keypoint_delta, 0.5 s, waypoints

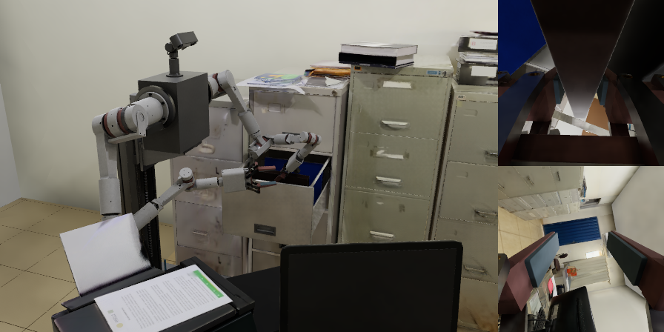R 91 622 1596, 99 -10 8, -9 -99 -13, 57. L 145 834 2120, -50 74 44, -32 32 -89, 28. Camera 1007, 0 34 94, 100 0 0

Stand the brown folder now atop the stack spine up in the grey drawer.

R499502501500498499502507500 L508529490510501503494524454
